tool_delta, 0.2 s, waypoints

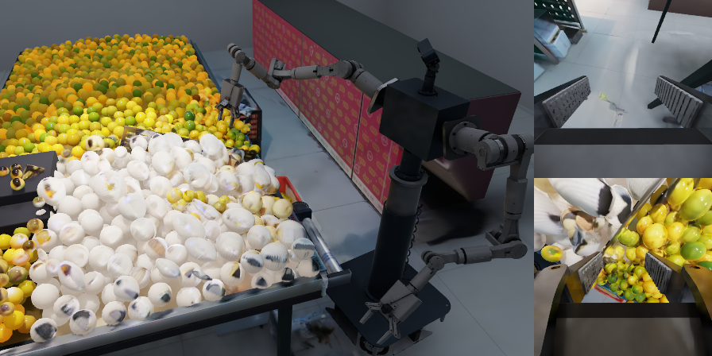R -195 917 1813, -25 97 1, -82 -21 54, 58. L 346 1246 900, -67 66 -36, -49 -2 87, 81. Base. Head -37 34. Camera 1150, 0 56 83, 100 0 0

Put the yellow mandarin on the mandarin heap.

R560422474504500494503 L499499500500500500500 B500500500 E501500
